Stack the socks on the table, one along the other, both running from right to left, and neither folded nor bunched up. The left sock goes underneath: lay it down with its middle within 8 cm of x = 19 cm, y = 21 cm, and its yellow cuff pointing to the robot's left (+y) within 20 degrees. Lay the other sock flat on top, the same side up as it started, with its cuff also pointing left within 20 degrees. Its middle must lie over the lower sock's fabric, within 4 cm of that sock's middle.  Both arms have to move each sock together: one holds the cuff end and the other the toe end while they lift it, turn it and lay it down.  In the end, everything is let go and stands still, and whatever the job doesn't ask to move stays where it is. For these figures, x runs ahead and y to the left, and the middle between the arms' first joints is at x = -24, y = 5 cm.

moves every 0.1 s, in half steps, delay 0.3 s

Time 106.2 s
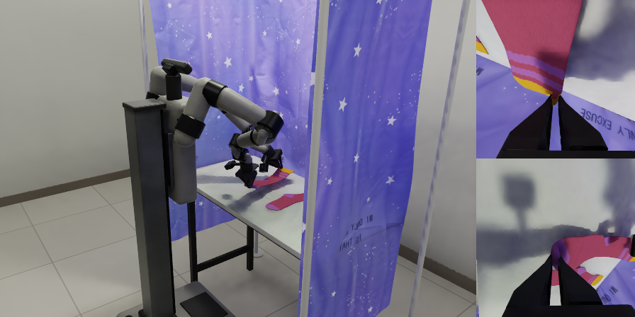C520 R515685683513596524546473584009e528591604 L552685743555579527425532558008e463585722

R515490504501478498492 L455492528503476502493e474488520
R512496507500470500492 L442494531502468504493e470488522
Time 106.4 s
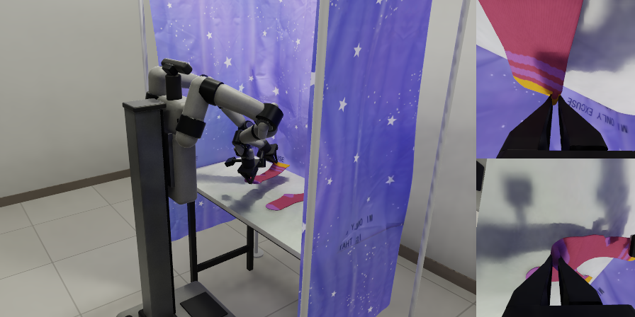C520 R515683684509596526536472589009e527585602 L545682747550580534418530549008e460580724

R513496506498480499492 L457498519501478506493
R512494507500480497492 L454496525502478504493
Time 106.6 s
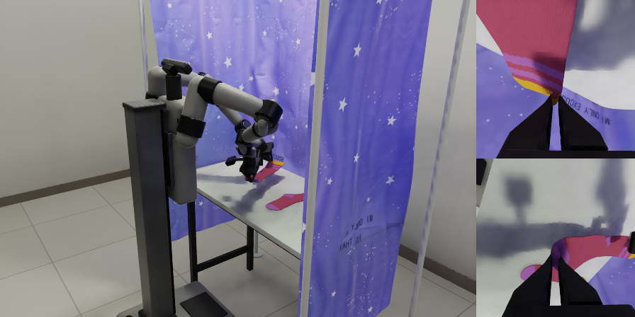C520 R516682685508596528529471591009e527583602 L541681750547579539415529544008e457578726

R510494513500470500492 L442492528502470504493
R512494510501480498492 L458496515500478503493
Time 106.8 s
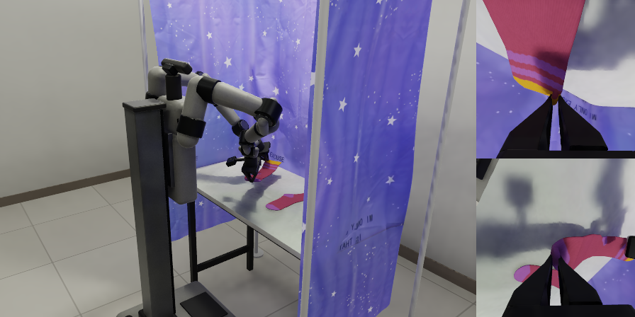C520 R518682685506596527522472593009e526582602 L535682752542581542411527536008e455578727

R513494513501478498492 L453498521502476504493
R509494520502468501492 L439496525503470505493
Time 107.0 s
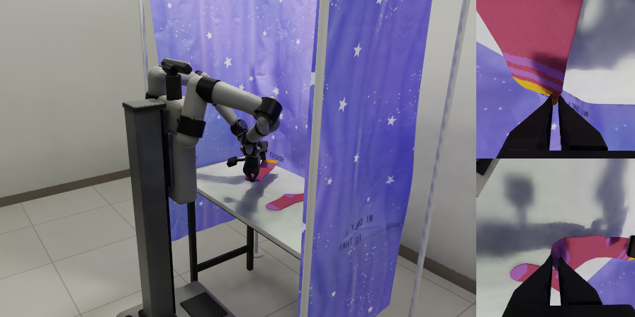C520 R518682685503596528512472595009e526581602 L531681754537580546408527528008e454577728

R520492526501466498492 L427498521499464507493
R519492528501466498492 L427496524501464506493e472496516
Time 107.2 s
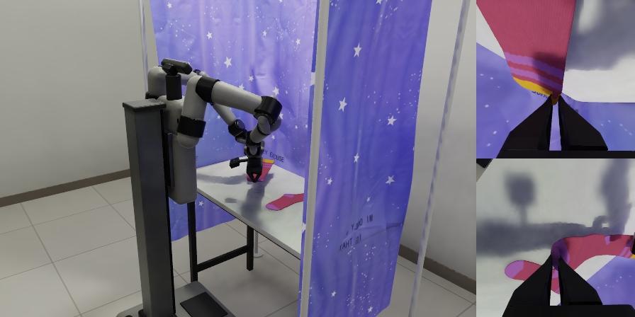C520 R518682686500596528506472596009e526580602 L527681756533580550406526521008e452576728

R512494530501464498492 L427494521501464506493e472498516
R515496532501464498492 L429496518501464506493
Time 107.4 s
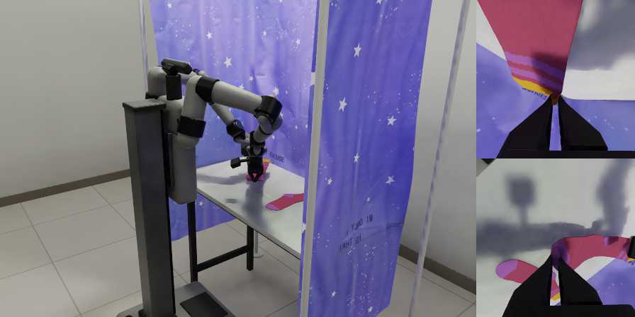C520 R522682688498596528495472596009e527580604 L520682758525581553403524510008e451575729

R514496534500464500492 L428502509497462507493
R511496537500464500492 L429504505497464507493
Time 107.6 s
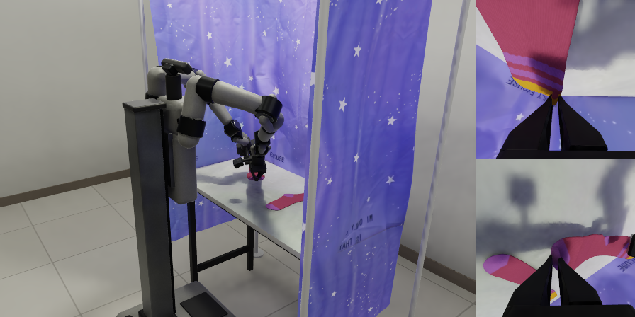C520 R522682691494596529483471594009e527581606 L513680761518580557403523498008e448575731

R508512537500464500492 L432514505498464506493
R507530539502464501492 L431530503498462506493
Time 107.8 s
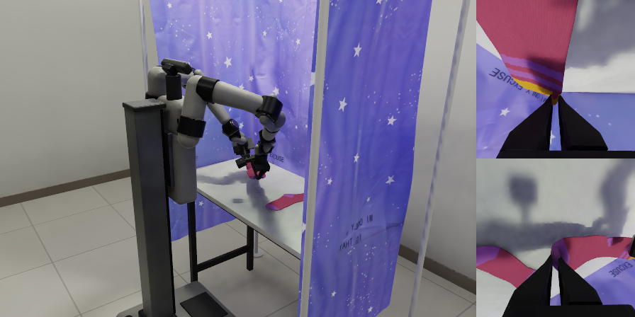C520 R525681694491596528471471591009e528581610 L506680762509581558403520486008e447575732

R505542542500464503492 L430544498495464506493
R499546543500464503492 L431550496495464506493
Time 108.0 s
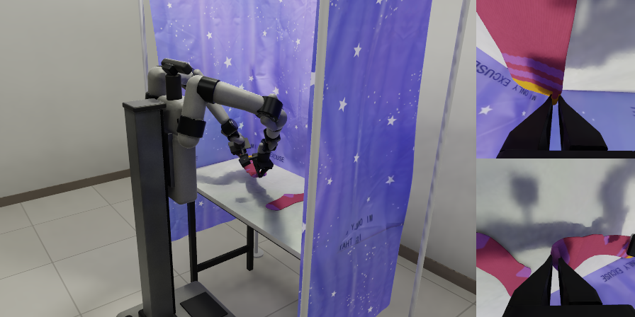C520 R527682698489596526460472587008e528584614 L500681763501581559405519474008e446576732

R493528531500478503492 L456534498496476505493
R495530532500478503492 L459534500498476503493
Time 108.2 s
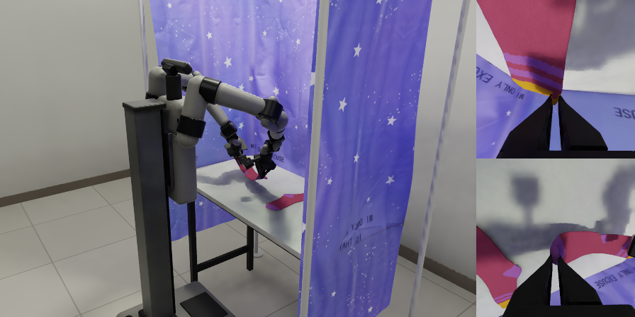C520 R528686702486596525449472581008e529588620 L494685762492582557409517463008e445579734

R506538538500470500492 L449538500499470504493
R503530531500480500492 L461528504500478503493
